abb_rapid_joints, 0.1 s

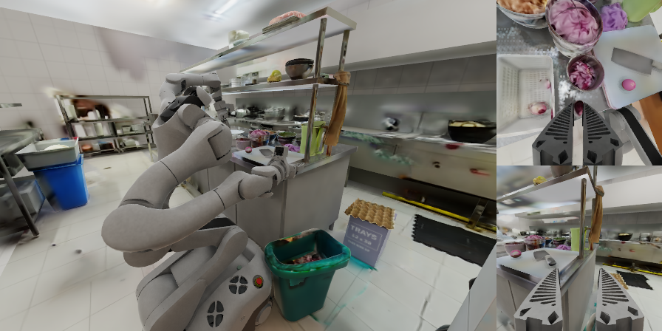R joints -120 -6 47 -169 42 -20 25, 365 -222 81, 92 36 -14, 37 -93 1, 94. L joints -115 56 160 -85 -77 78 -56, 455 426 126, 17 -20 -96, -29 -95 15, 21. Camera -283 -690 352, 60 72 -34, 77 -64 -1
T_ROB_R: MoveAbsJ [-119.7,-6.1,46.6,-168.9,41.8,-19.9,24.7], vmax, fine, tool0;
T_ROB_R: g_MoveTo 94.0;
T_ROB_L: MoveAbsJ [-115.4,56.2,159.6,-85.0,-76.7,78.3,-55.6], vmax, fine, tool0;
T_ROB_L: g_MoveTo 21.3;

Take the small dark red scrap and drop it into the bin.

T_ROB_R: MoveAbsJ [-116.6,-11.4,44.3,-167.6,40.6,-19.2,24.6], vmax, fine, tool0;
T_ROB_R: g_MoveTo 94.2;
T_ROB_L: MoveAbsJ [-118.8,55.1,161.8,-87.8,-83.3,78.0,-52.8], vmax, fine, tool0;
T_ROB_L: g_MoveTo 15.2;
